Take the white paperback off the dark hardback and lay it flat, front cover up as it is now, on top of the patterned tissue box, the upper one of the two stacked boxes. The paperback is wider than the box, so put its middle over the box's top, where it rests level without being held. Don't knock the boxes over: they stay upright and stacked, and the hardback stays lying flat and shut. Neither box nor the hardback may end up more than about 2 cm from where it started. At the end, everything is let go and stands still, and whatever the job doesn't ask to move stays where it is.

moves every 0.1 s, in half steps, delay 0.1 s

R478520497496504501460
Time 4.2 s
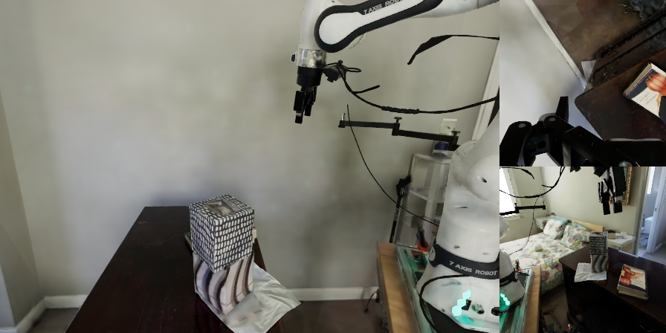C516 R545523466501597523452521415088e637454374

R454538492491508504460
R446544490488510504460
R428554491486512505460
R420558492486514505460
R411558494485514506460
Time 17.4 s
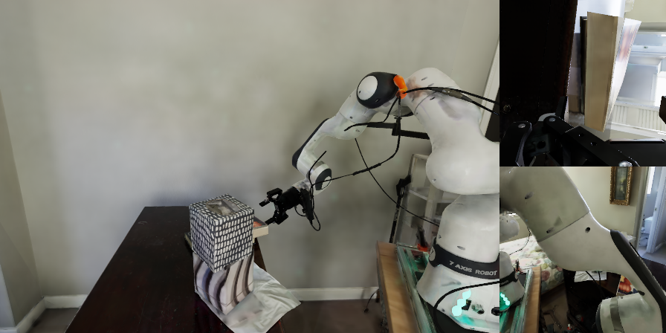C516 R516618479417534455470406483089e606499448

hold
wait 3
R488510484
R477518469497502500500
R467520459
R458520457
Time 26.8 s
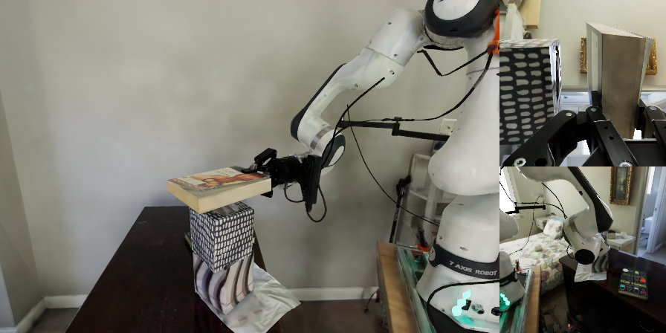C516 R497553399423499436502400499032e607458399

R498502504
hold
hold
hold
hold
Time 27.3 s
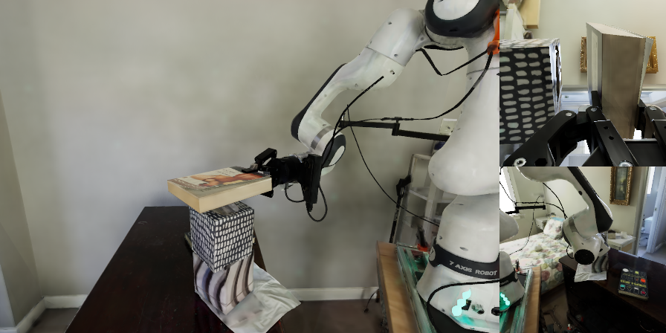C516 R497553399423499436501400500032e607458400

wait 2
R498518507
R500530513
R499538518
R497534517
R498536514
R497536510
R499536508506496501490
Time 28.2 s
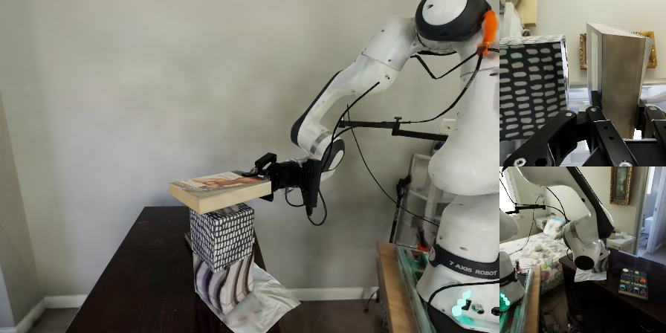C516 R497556401422497438501400504032e606460405

R498534507507496500490
R498534507507496500490
R498536504507496500490
R497536502508496501490
R498530501508496501490
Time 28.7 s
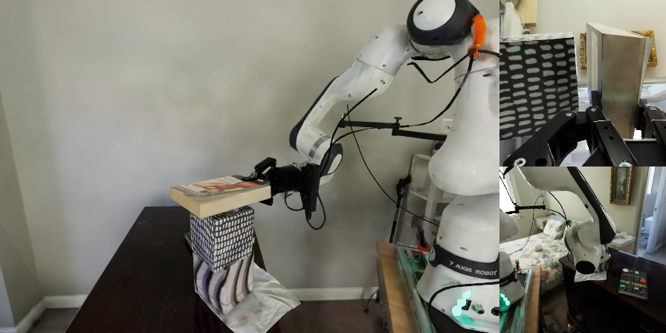C516 R497560402422496438501400505032e605462409

R498524501508496501490
R498520501509496498490
R500518500509496498490
R499516498509496498490
R499512498507496500490
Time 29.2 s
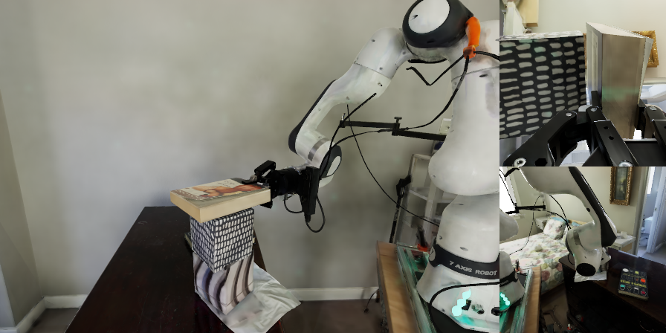C516 R497562402422497437501400503032e605463411

R499508498
R500506500
hold
hold
hold
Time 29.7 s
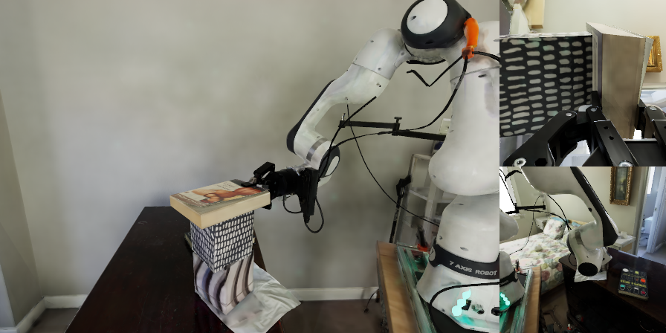C516 R497563402423498436501400501032e604464412

hold
hold
R501498502500502500540
R501498502500502500540
R505498504500500500540
